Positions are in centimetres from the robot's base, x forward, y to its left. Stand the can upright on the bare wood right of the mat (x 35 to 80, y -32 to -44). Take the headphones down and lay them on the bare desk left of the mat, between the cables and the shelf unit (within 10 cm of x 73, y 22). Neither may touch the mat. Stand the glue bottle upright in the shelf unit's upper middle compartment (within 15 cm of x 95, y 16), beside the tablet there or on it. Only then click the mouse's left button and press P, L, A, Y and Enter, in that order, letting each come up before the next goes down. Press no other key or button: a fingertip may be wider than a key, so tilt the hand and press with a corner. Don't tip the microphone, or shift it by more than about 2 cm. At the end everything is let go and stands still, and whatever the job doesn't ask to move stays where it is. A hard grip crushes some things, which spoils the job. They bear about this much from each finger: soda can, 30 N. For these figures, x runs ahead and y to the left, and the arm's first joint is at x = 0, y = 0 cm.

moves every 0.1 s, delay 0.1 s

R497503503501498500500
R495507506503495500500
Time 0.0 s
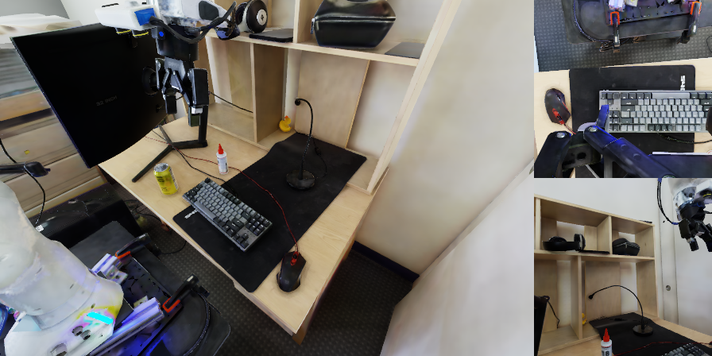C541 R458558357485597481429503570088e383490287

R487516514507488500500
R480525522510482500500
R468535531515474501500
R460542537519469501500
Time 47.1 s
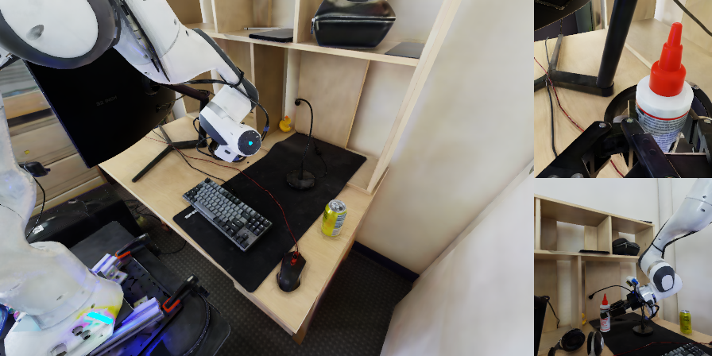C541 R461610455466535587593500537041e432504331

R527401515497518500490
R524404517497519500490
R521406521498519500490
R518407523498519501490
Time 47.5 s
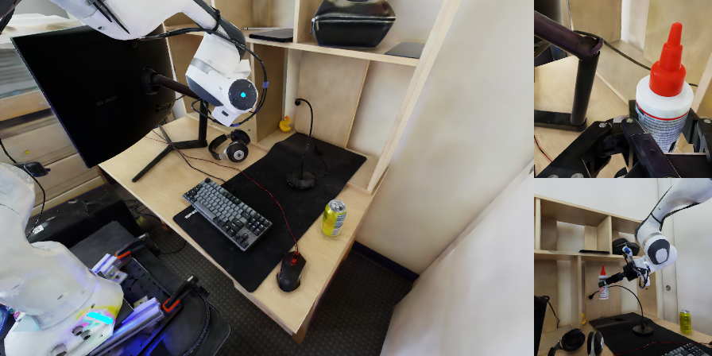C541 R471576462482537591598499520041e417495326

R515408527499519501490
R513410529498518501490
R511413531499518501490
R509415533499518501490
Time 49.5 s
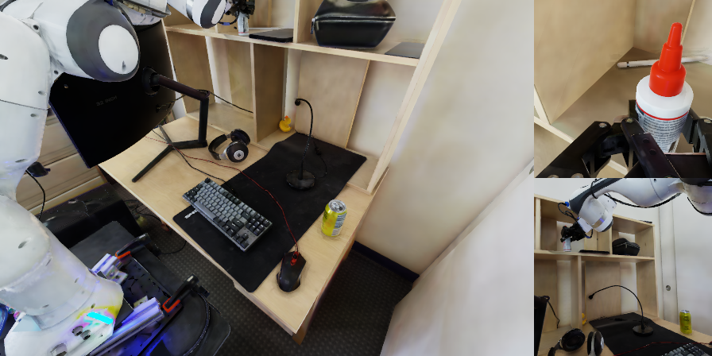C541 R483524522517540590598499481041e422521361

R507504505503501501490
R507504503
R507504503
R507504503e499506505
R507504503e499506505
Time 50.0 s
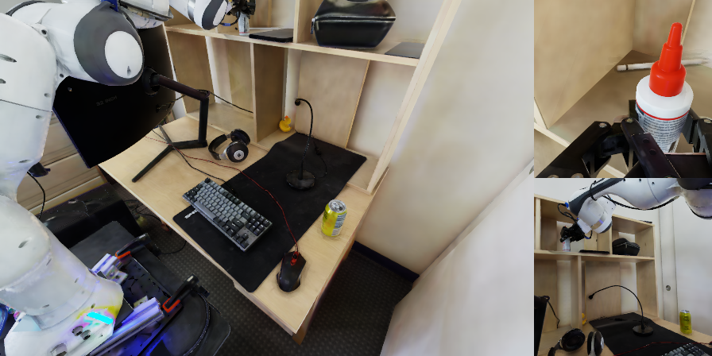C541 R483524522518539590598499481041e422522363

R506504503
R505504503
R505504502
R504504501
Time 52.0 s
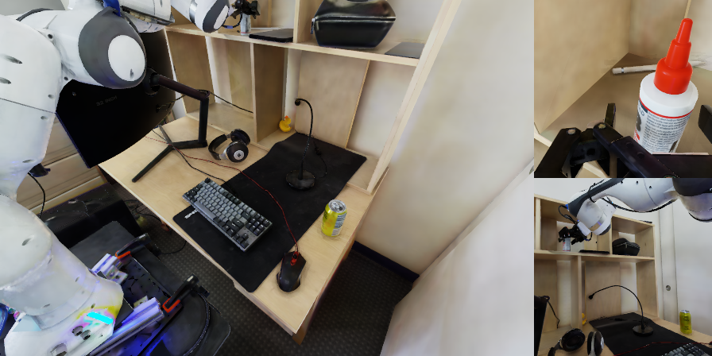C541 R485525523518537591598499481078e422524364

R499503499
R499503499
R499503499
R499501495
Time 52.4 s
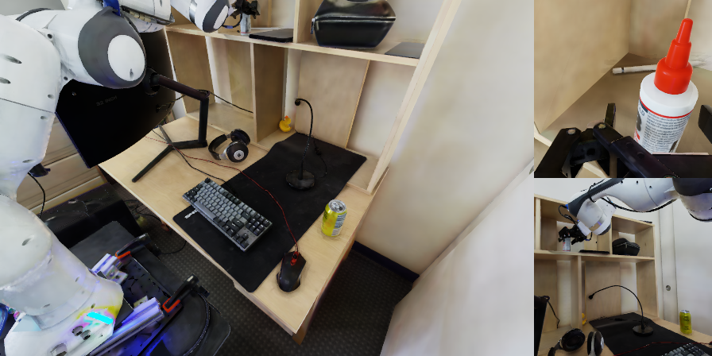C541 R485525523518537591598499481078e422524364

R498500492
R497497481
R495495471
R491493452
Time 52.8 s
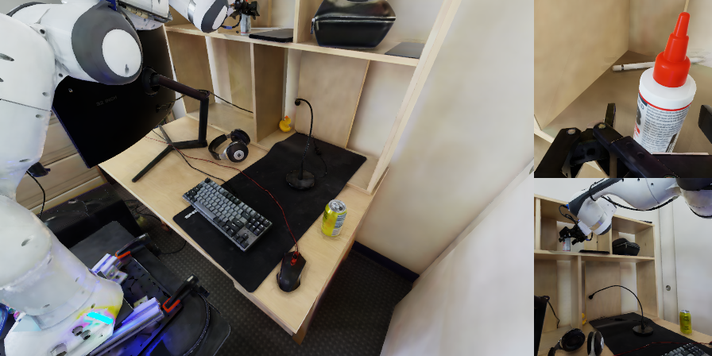C541 R484525521518537591598501480078e421520361

R486492435
R483497421496496498460
R481502412494493497460
R484513411492488494460
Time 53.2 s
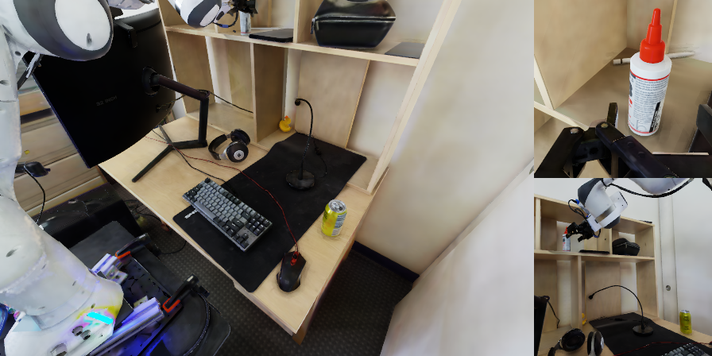C541 R482521504516536592598502482065e418506346

R487522413490483492460
R491532415487476491460
R495535418487472490460
R497536418487468490462
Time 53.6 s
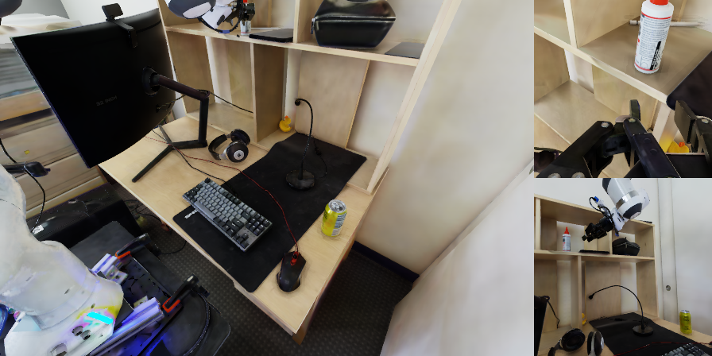C541 R480529479500546589600495503029e413495329

R497535419488467490471
R498535417488465490480
R499535415487463489489
R502538413486461488500
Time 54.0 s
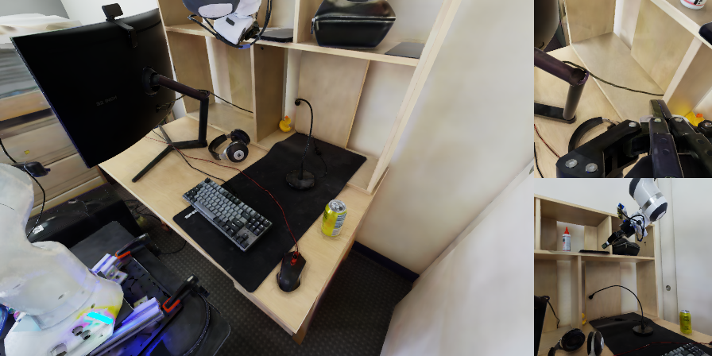C541 R479540457478557579594490534001e411492320

R504540412485460488500
R508543414485460488500
R513543417485459488500
R519545422486459489500
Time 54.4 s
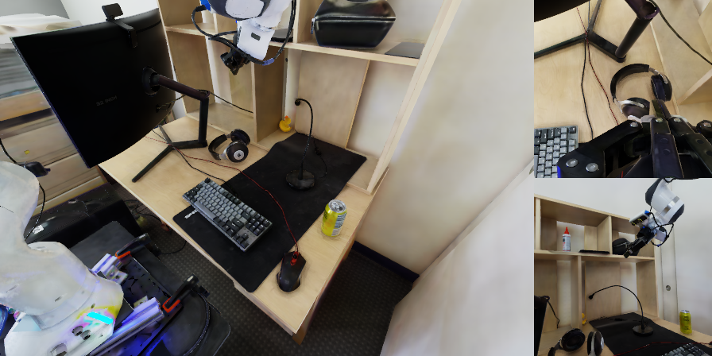C541 R478554429458572555572489569000e413492317

R524547425486458490500
R530551427485458490500
R534553428485458490500
R538554431485458490500
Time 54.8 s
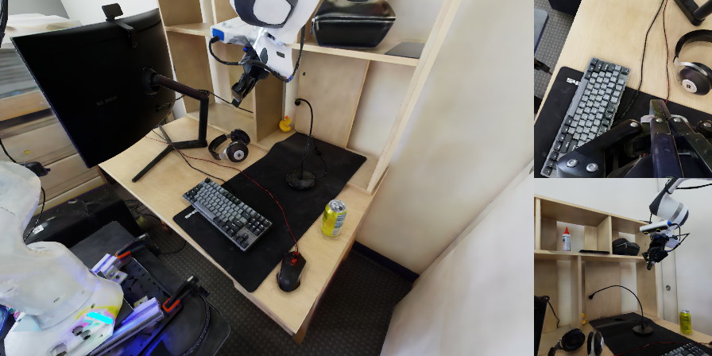C541 R481570403450583523537497593000e419494318

R540555432485458490500
R543556434484458491500
R544558435484459491500
R546562437484459491500
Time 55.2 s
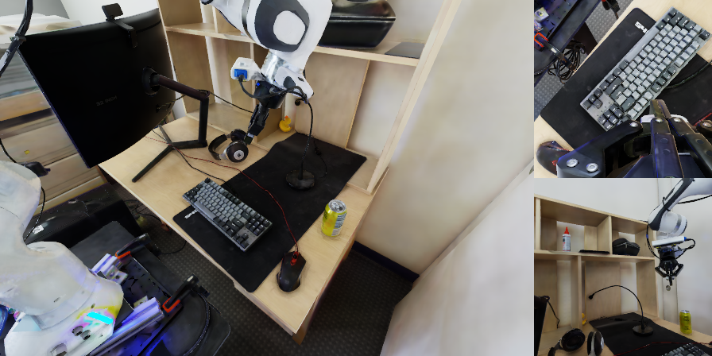C541 R491590378457589485492513599000e426497321

R548565439485458490500
R550567441485458489500
R551567442485458489500
R550567443485458489500
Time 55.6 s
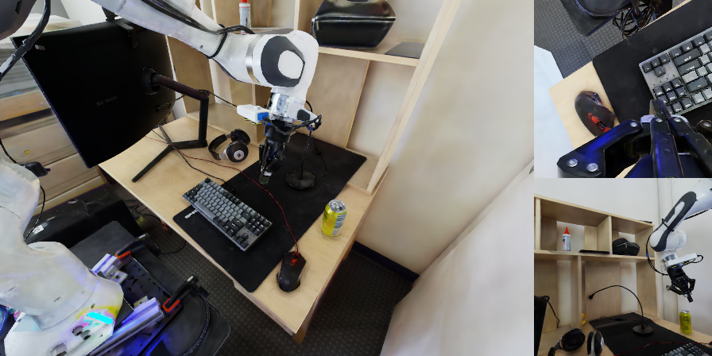C541 R501607361474588460461529587000e430499322

R550566443485457489500
R546571450486461491500
R541575456488465492500
R532574472492474495500e529526519
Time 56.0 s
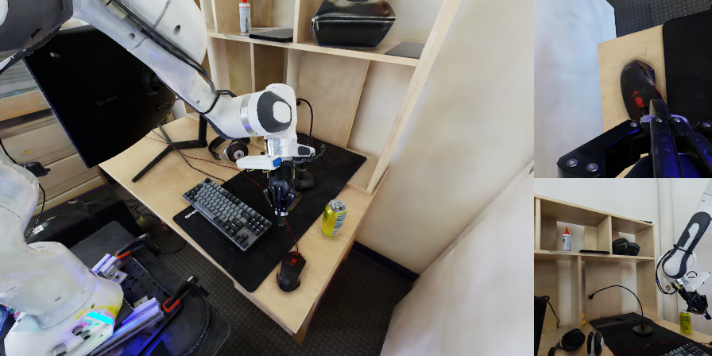C541 R514631340506580440433548557000e435503324

R526572485495482496500e532532523
R521554498497489497500
R519539506498493496500
R519521509499495496500
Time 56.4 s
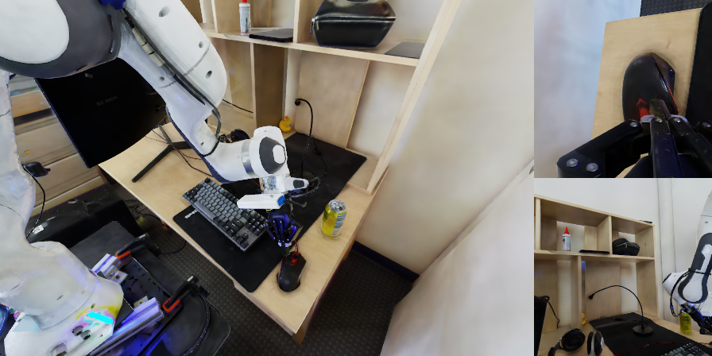C541 R515651333514578438426550546000e441508327

R521509510499496496500
R521503510499497496500
R521501509500497496500
R520502508500497496500
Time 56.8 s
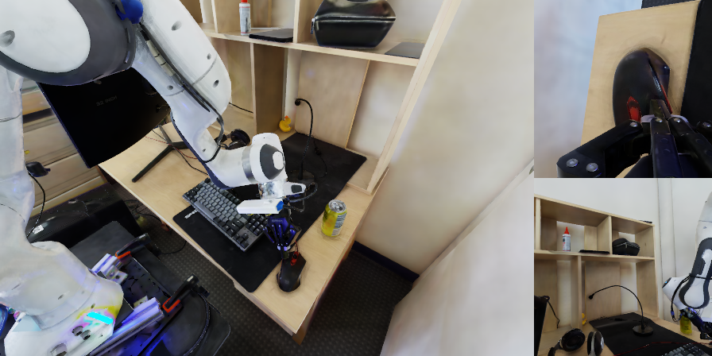C541 R515652334515577438426550545000e443510329

R520502508499497497500
R516503507499498497500
R511504505
R506503503
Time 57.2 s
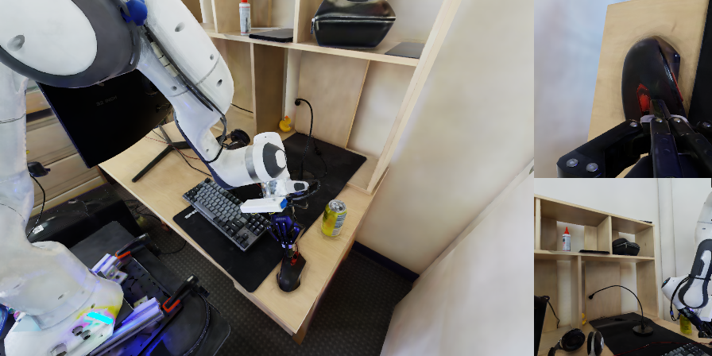C541 R519652336519577438427552543000e444511330

R502501501
hold
R499498499
R499497498
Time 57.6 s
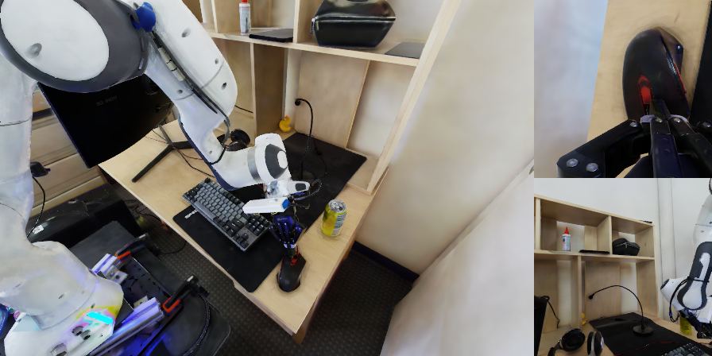C541 R520653336519576438427553543000e445513331

R498498498
R498498499
R498498499
R498498499
R498498499
R498498499
R498498499
R498498499
R498498499
R498498499
R498498499
R498498499
R498498499
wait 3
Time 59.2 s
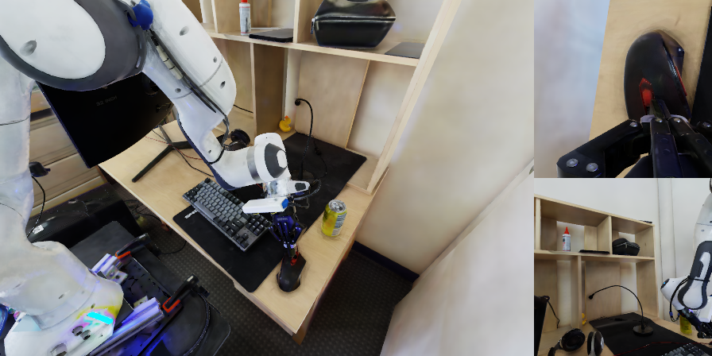C541 R520653336519576438427553543000e444512330

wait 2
R499502500
R499503500
R499504500
R500505501
R500506501
R501507501
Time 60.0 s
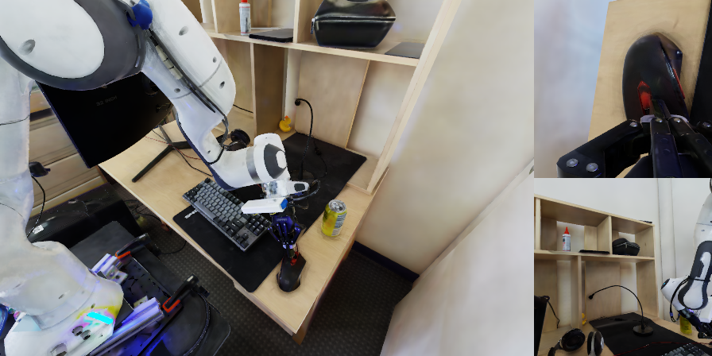C541 R519653335519576438427553543000e444512330

R501508501
R502509502
R502510502
R502511503
R502512503
R503513503
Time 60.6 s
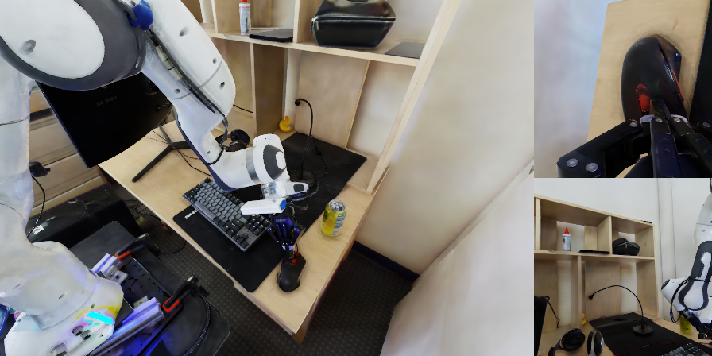C541 R519653335519576438427553543000e444512330

R503514503
R503514503
R503515503
R504516503
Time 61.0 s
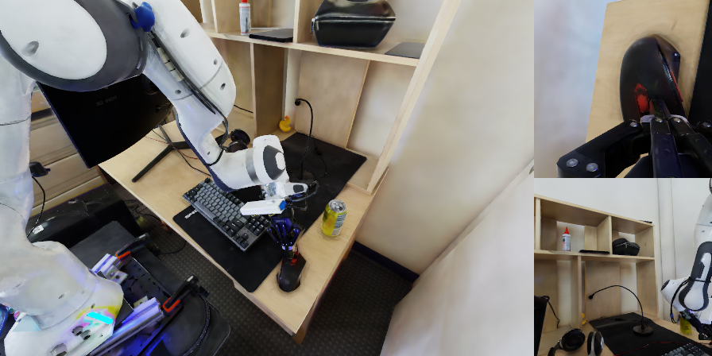C541 R519654335519576437427554543000e445512331

R503517503
R500500500500500500500
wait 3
R502502501
R503503502
R503504502
R503505502
R503507502
R503508502
R503509502
R503510502
R503511502
R503513502
R504513502
R504514502
R504515502
R504517502
R504518502
R504519502
R500500500
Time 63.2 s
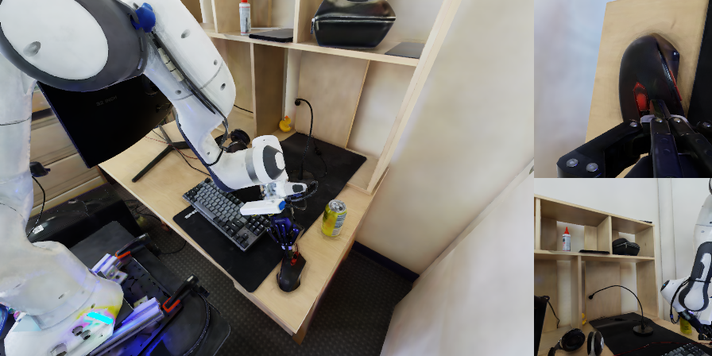C541 R519654335520575437427554542000e444512331

hold
hold
hold
R502502500
R503503501
R503504501
R503506501
R503507501
R503508501
R503509501
R503511501
R503512501
R503513501
R504514501
R503515501
R503516501
R503518501
R503519501
R503520501
R500500500
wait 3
R500495500
R500490500
R500484500
R498480500
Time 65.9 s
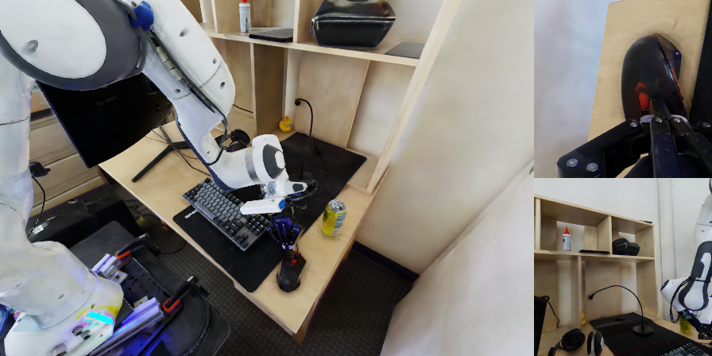C541 R519652335520575437428555542000e444511330

R492481505
R485482510
R470488524
R458493535
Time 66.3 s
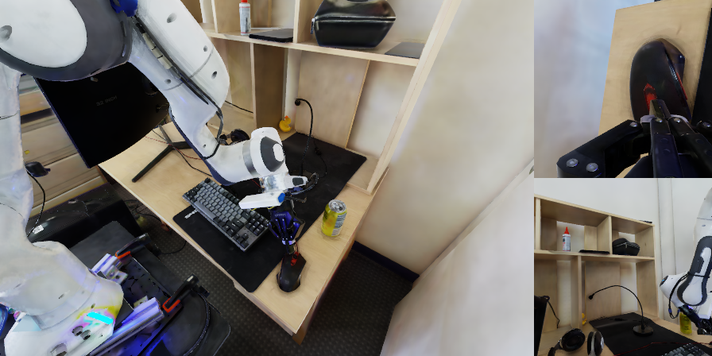C541 R517647337520575437428555543000e440509330

R442497549
R432499558
R426499563
R425498564501501500500
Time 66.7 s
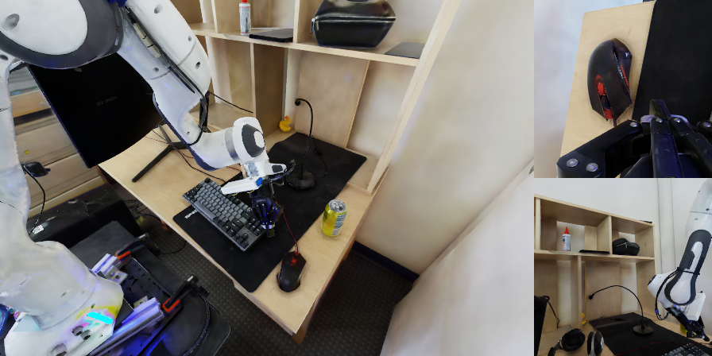C541 R499647354520575437426554541000e435507334

R429498561
R434498557
R447500545
R460502537
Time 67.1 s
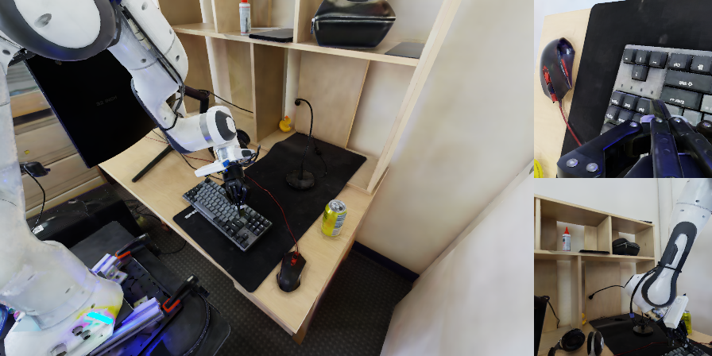C541 R477646372520576438426554541000e429506340

R478509525
R490515517501503501500
R497516511501503501500
R500514508501503502500
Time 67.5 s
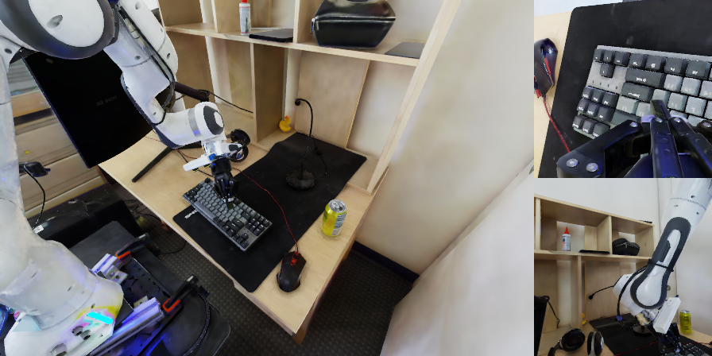C541 R471647376521576438426554541000e427507343

R501512509501503501500
R502509509502503501500
R502508509502502501500
R502508509
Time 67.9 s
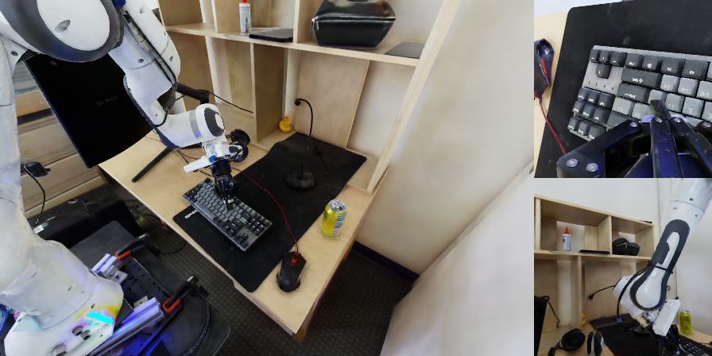C541 R471648377521576438426554541000e428508344

R501508507
R500507505
R500505503
R500502502
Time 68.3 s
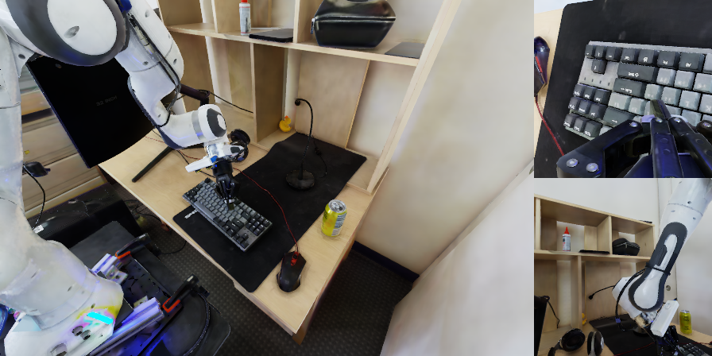C541 R471650378519576438427553543000e429509344

hold
hold
hold
hold
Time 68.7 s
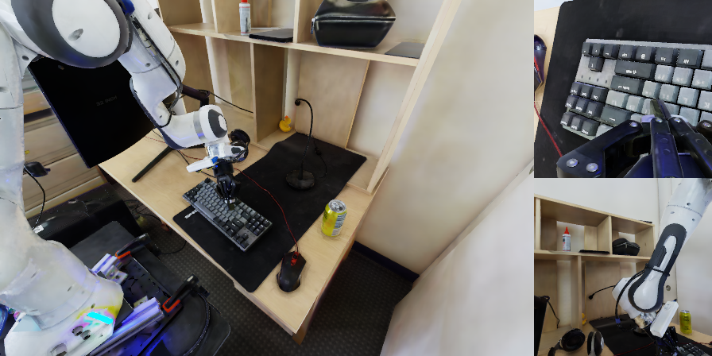C541 R472650379519577439427553543000e429509345

hold
hold
hold
hold
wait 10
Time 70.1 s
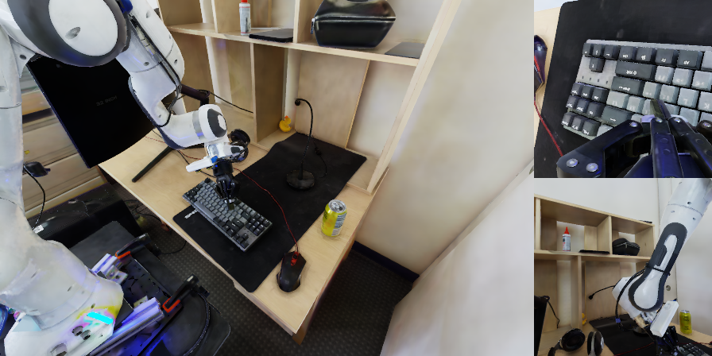C541 R471650378519577439427553543000e429509344

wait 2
R500502501
R500503501
R500504501
R500505501
R500506501
R501507501
R501508501
R501509501
R501510501
R502511501
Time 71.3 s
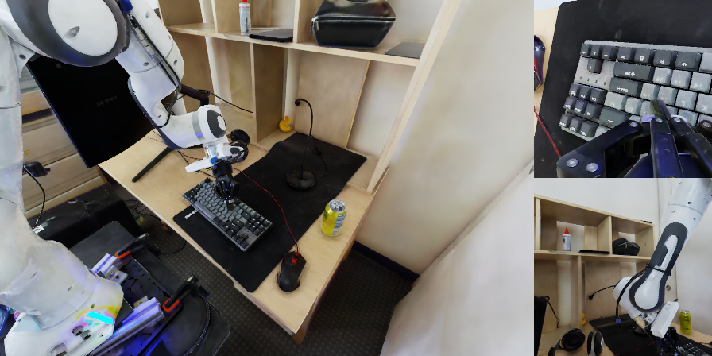C541 R471650378519577439426552543000e429509344

R502511502
R503512502
R503512502
R503512502
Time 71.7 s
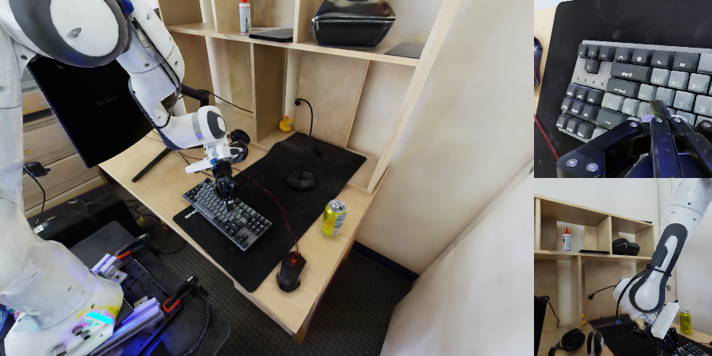C541 R470651378518577439426552543000e429509345

R504512502
R504513502
R504513502
R505514502
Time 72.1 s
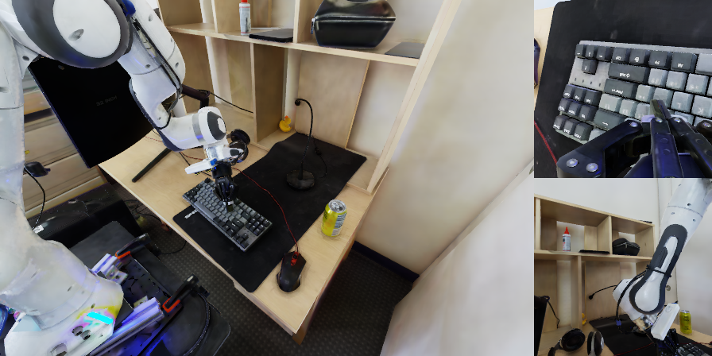C541 R470652378518577439426552543000e429510345

R505514502
R500500500500500500500
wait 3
R500496500
R500491500
R498487500
R496485499
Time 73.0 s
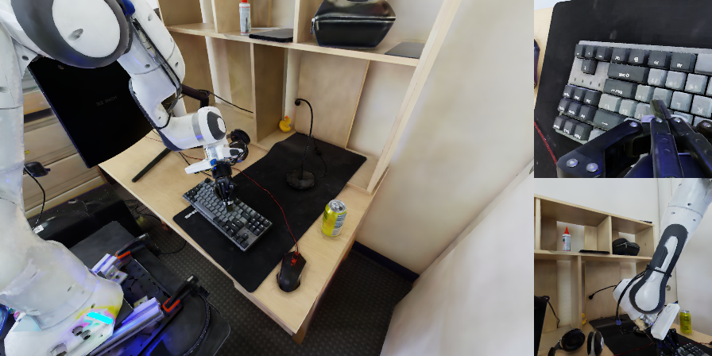C541 R470651378518578440426551544000e429509344

R490489497498500500500
R484494495
R486501494
R490507495
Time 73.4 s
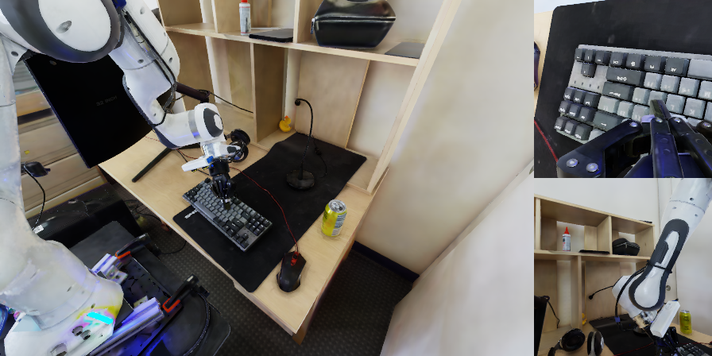C541 R467650378518578440426551544000e428508343

R495506496
R498505499
R499504501
R500504502
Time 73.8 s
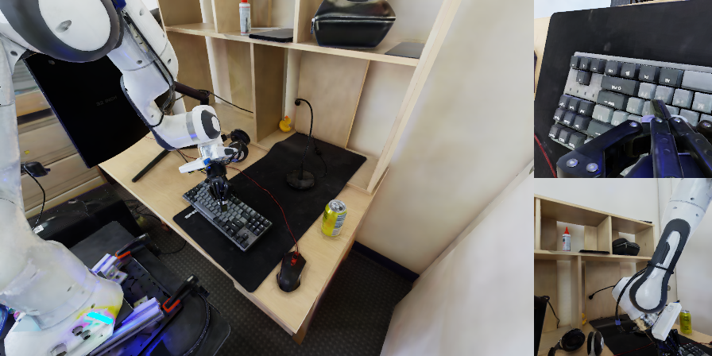C541 R465650377518578439426551544000e427507343

R500503502
R500503502
R500503501
R501503501
R503502501
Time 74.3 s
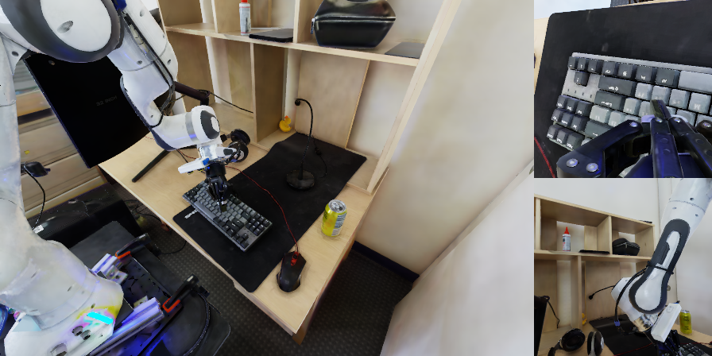C541 R464651377518577439426551544000e427508344

R504501501
R505499501
R504499500
R502499500
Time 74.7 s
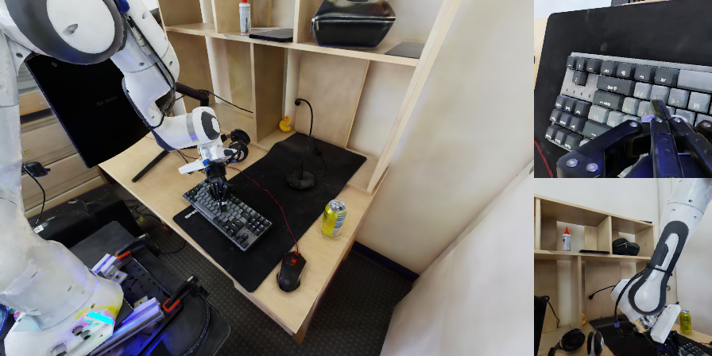C541 R465651378518577439427552544000e428508345

hold
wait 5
R501501500
R501502500
R500503499
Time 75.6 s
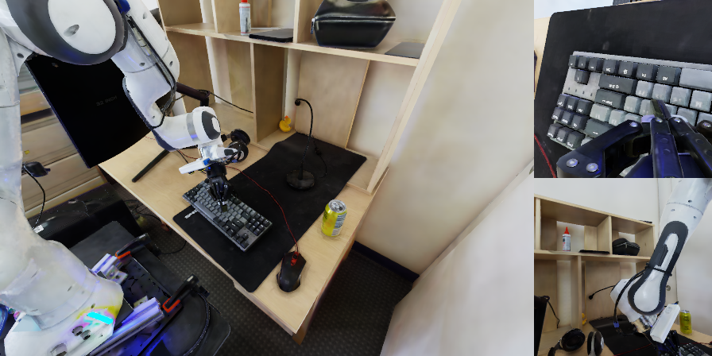C541 R465651377518576438426552543000e428509345

R500504500
R500505500
R500505501
R500505501
R500506501
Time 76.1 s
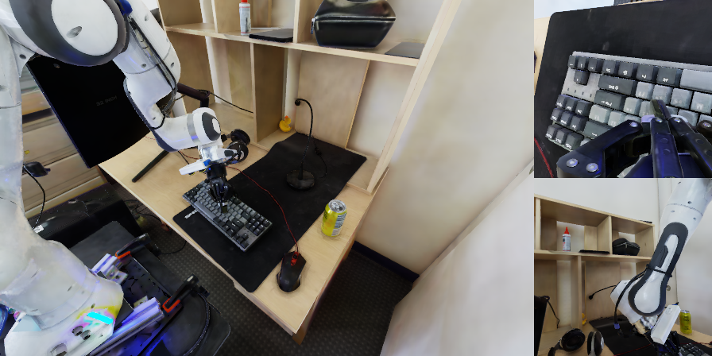C541 R465652377518576438426552542000e428509345

R500506501
R500507502
R500507502
R500508502
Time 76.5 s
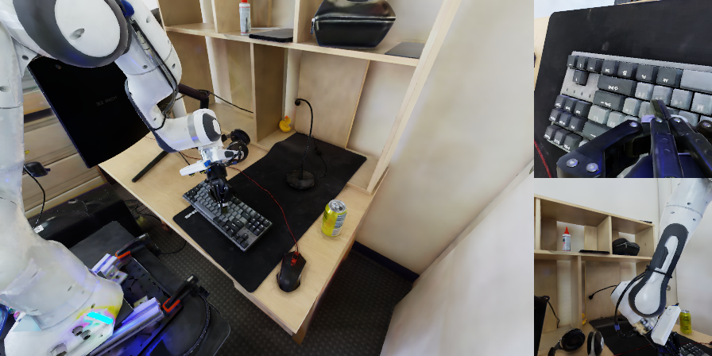C541 R465653377518576437426552542000e428509345

R500500500500500500500
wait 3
R500495500
R500490500
R498486501
R496482503
R486483512
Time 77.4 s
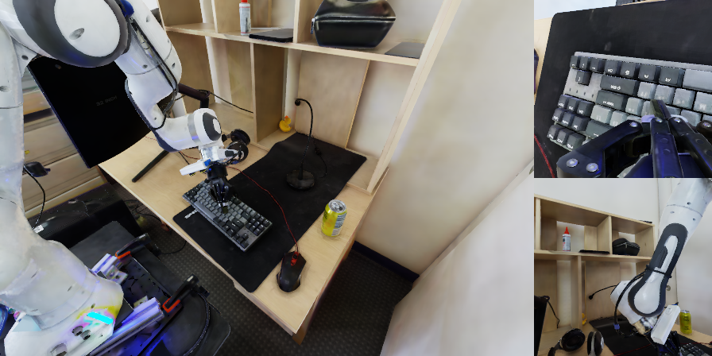C541 R466651377519575437427553542000e428509346

R476485520
R457489535
R443492546502502501500
R435495553
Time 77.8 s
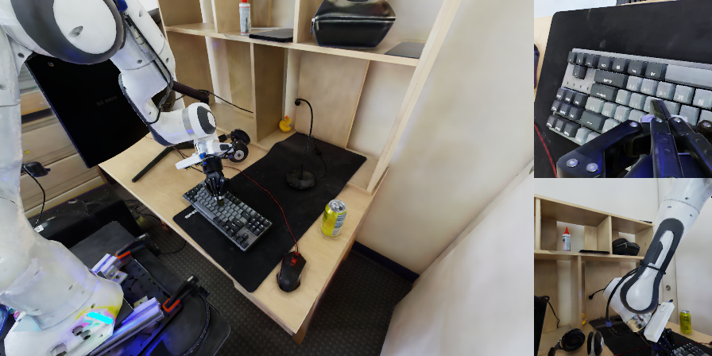C541 R458648385521576438426554541000e425509348

R433498556501503501500
R444503547501503501500
R456506538500504502500
R473512524500504502500
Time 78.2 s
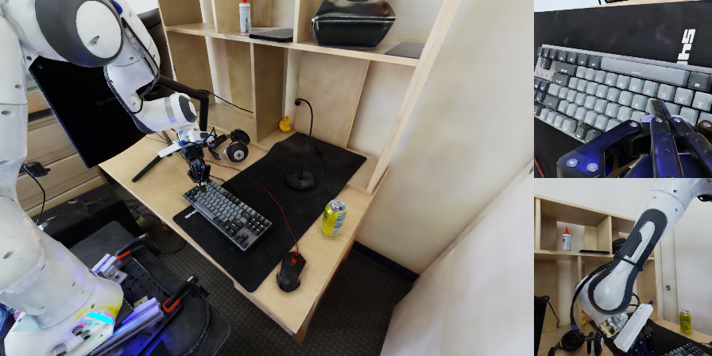C541 R441647400523576439426554540000e421512354

R484516514500504503500
R491514507500504503500
R493509503500504502500
R494504503500504502500
